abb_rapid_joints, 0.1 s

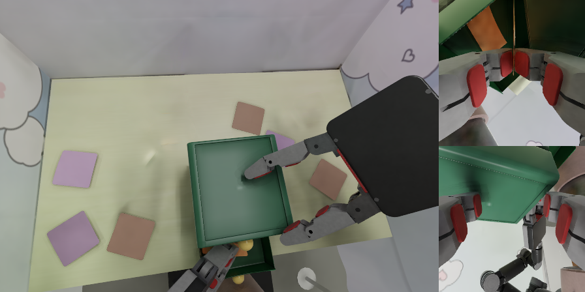R joints -46 104 -119 105 64 -119 -30, 274 -36 246, -26 61 -75, -94 -33 6, 106. L joints -147 -94 -88 -122 39 95 109, 175 20 79, 36 -66 -66, 71 -26 65, 9. Camera 285 102 629, 26 -14 -95, -11 -99 12
T_ROB_R: MoveAbsJ [-46.2,104.2,-119.1,105.0,63.7,-119.2,-30.1], vmax, fine, tool0;
T_ROB_R: g_MoveTo 105.7;
T_ROB_L: MoveAbsJ [-146.6,-93.6,-88.4,-122.2,38.9,95.3,108.9], vmax, fine, tool0;
T_ROB_L: g_MoveTo 9.2;

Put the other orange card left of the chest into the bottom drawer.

T_ROB_R: g_MoveTo 105.5;
T_ROB_L: MoveAbsJ [-146.5,-93.5,-88.4,-122.0,38.9,95.2,108.9], vmax, fine, tool0;
T_ROB_L: g_MoveTo 22.3;
